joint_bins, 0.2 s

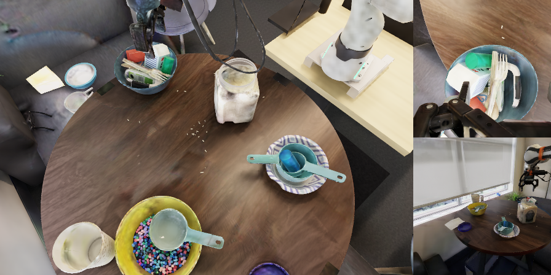R joints -15 28 -9 -66 4 93 31, 648 -251 161, -1 1 -100, 80 59 0, 88. Camera 886 207 626, -30 -35 -89, -74 67 -1

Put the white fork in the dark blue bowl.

128 128 128 128 128 128 128 254
